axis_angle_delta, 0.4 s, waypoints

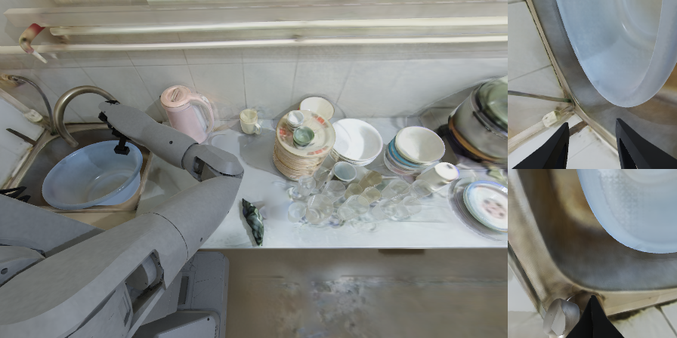R 580 92 49, 25 19 -95, 5 98 21, 0. L 312 416 71, 85 -7 -53, -49 27 -83, 38. Camera 39 -435 733, 49 2 -87, 1 -100 -2

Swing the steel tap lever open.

right position: 0.1 -2.2 -0.4; rotation: -0.82 -0.03 -0.57 0.4
left position: 0.0 0.1 -0.1; rotation: -0.21 0.94 0.28 0.8; gripper: 3.8
